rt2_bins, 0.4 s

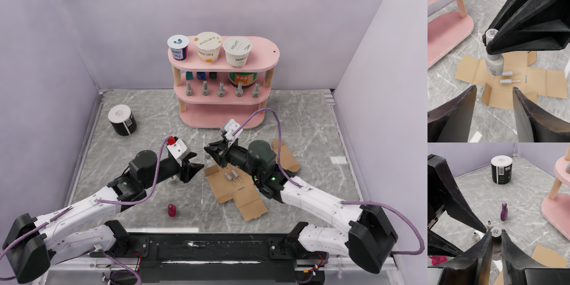R 251 1 268, 55 83 -3, 83 -55 0, 13. L 228 37 224, 57 -81 -16, -82 -58 1, 47. Camera -187 -25 966, 54 1 -84, 1 -100 0

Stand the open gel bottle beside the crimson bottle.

0 128 128 127 127 129 128 255 141 109 128 128 128 128 118
